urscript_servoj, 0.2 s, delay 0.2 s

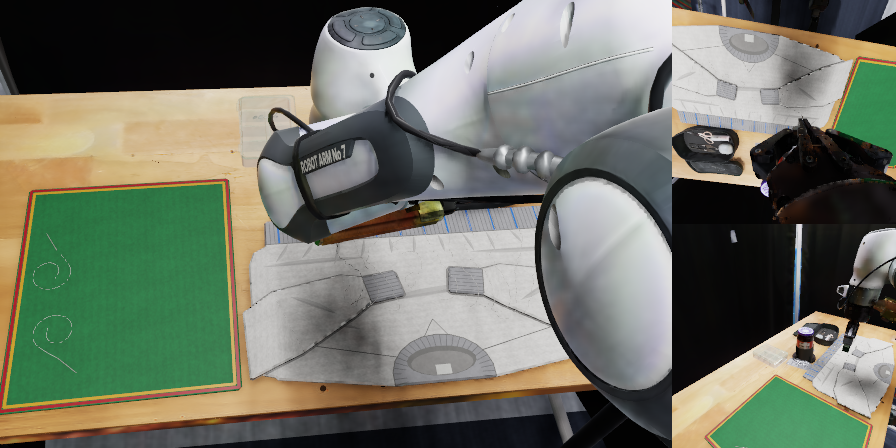R joints -23 6 38 -139 -8 148 9, 487 130 137, 6 0 -100, -20 98 -1, 0. Camera -8 214 856, 57 -10 -81, -6 -100 8
servoj([-0.3994, 0.0978, 0.6575, -2.4280, -0.1389, 2.5879, 0.1539])
rq_move(254)

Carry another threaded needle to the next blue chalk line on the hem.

servoj([-0.2923, 0.3785, 0.4980, -2.2669, -0.4271, 2.6742, 0.4559])
rq_move(255)
